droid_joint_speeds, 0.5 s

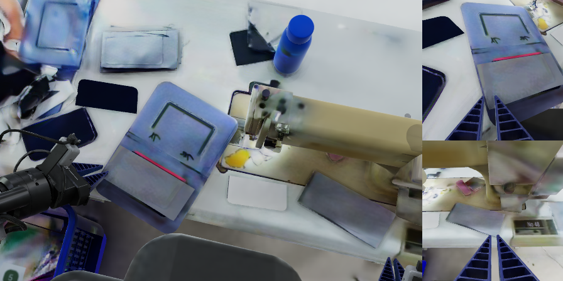R joints 62 -38 -7 -145 -22 23 -74, 200 -341 149, 77 1 -64, 1 -100 0, 11. L joints -2 75 -53 -103 22 -8 51, 266 252 21, 51 -54 -66, -55 -80 24, 18. Camera 139 -15 1134, 21 5 -98, 21 -98 0

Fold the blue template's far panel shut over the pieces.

[-0.22, 0.12, 0.36, 0.07, 0.16, -0.01, -0.15, 0.05, 0.17, 0.03, 0.18, -0.19, 0.00, 0.16, 0.05, 0.15]
